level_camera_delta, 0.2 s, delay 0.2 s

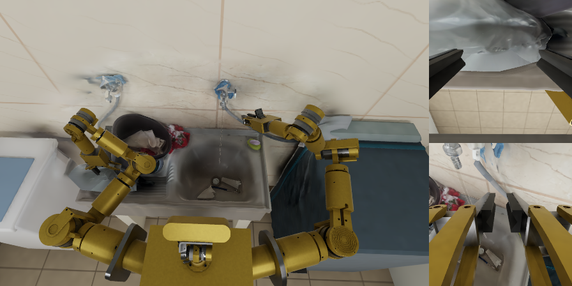R 167 800 663, -27 65 72, 94 1 34, 15. L -510 1059 489, -1 100 0, 100 1 -1, 91. Camera 1387, 2 84 54, 100 -2 0

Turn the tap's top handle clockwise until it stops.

R469394511510485503485 L500500500500500500500
